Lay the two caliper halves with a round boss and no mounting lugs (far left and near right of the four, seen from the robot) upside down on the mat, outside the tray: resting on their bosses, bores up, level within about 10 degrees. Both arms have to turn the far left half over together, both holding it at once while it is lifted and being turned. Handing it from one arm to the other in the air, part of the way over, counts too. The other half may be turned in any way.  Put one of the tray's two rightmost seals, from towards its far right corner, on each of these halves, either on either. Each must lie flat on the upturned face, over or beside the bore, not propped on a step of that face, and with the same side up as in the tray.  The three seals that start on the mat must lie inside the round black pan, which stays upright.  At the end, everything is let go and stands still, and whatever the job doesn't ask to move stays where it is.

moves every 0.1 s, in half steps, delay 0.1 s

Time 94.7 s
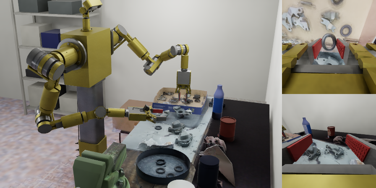C520 R534682660598512515514506401081e373687638 L570704768501600502597500476038e529647820

L498494477499534498500e507490491
L499494473499540498500e507488491
L497494469500546500500e508484486
L497492467502550499500e509484484
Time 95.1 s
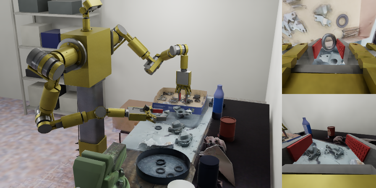C520 R534682660598512515514506401081e373687638 L570703762502600501586499449038e530645818

L495492463501554497500e509482484
L493492464501558497500e510482486
L494492466501558497500e509480484
L493492464504560499500e511478483
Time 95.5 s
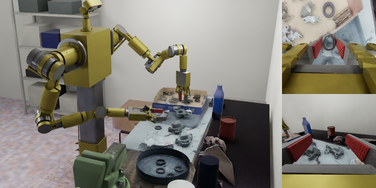C520 R534682660598512515514506401081e373687638 L569701755504600501557499418038e532641815

L491492465504560499500e510476481
L492492467503558497500e509480484
L493494469504558499500e507480485
L493494470504558499500e506478483
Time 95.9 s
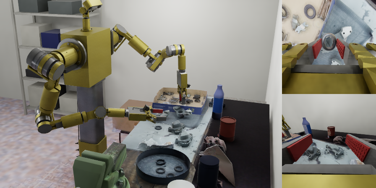C520 R534682660598512515514506401081e373687638 L567700747506600501513501401038e534637811

L493494475506554498500e507480485
L492494477506548498500e505480485
L494496479504544499500e504484488
L496498482504540499500e505486490
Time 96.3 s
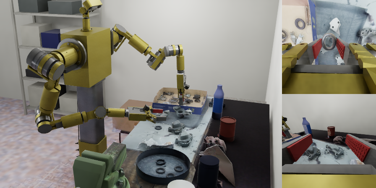C520 R534682660598512515514506401081e373687638 L565699742507600502472504404038e536632808

L495496485504534499500e503486490
L496496489504526499500e504488492
L499498492502518499500e502492495
L501500496502510499500e501496497
